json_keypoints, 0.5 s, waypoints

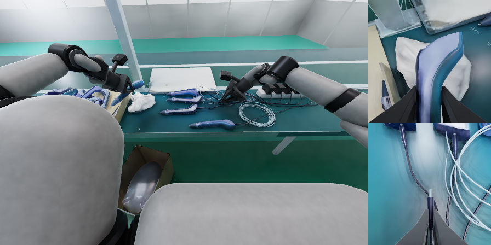R 546 -114 40, 9 59 -80, 99 -15 0, 5. L 560 317 103, 61 -22 -76, -34 -94 1, 25. Base. Camera 65 59 402, 69 2 -72, 1 -100 -2
{"right": {"points": [535.2, -185.7, 136.3, 533.6, -112.6, 40.3, 558.1, -116.3, 40.3]}, "left": {"points": [487.2, 343.4, 194.4, 552.4, 295.7, 102.9, 567.4, 337.8, 102.6]}, "base": [0.0, 0.0, 0.000]}

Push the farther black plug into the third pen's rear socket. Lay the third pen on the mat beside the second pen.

{"right": {"points": [525.6, -220.6, 145.5, 517.1, -149.8, 48.4, 537.1, -150.2, 48.5]}, "left": {"points": [445.3, 263.0, 189.6, 501.4, 208.3, 98.2, 513.4, 224.4, 98.2]}}
